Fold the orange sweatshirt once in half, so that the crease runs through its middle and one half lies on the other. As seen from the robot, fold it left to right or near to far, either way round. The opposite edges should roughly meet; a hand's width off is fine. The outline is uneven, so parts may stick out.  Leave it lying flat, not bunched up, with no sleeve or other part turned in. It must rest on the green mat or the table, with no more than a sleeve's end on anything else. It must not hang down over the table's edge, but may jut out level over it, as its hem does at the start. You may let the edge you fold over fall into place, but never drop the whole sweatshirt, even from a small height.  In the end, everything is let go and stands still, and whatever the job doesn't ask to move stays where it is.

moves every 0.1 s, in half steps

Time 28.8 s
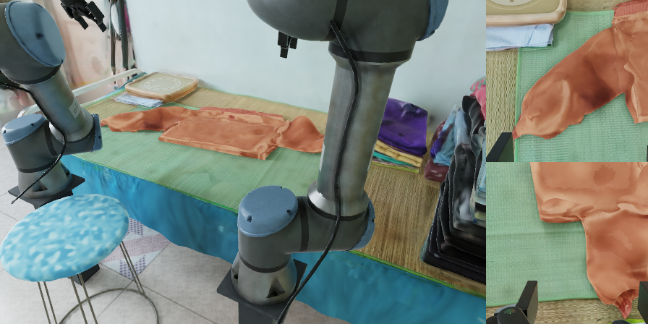C532 R537565505496598519549486586070 L373556554524587543587500450088

done
